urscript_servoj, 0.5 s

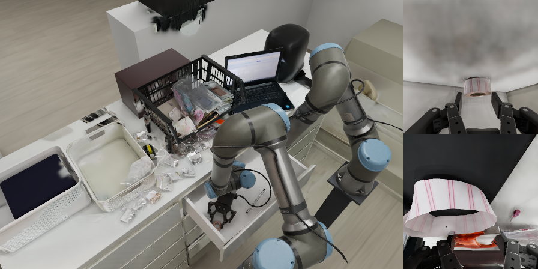R joints -50 -128 -123 22 68 202, 629 -82 456, 70 11 -71, -16 99 0, 69. L joints -107 -145 -120 -46 126 -326, 311 232 233, -34 70 -63, -90 -43 1, 54. Camera -67 642 1538, 50 -42 -76, -65 -76 0
servoj([-0.8740, -2.2273, -2.1524, 0.3919, 1.1793, 3.5268]) # right
rq_move(55) # right
servoj([-1.8727, -2.5281, -2.0906, -0.8067, 2.2050, -5.6922]) # left
rq_move(98) # left

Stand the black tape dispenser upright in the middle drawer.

rq_move(174) # right
servoj([-1.8764, -2.4476, -2.1183, -0.8485, 2.2051, -5.6821]) # left
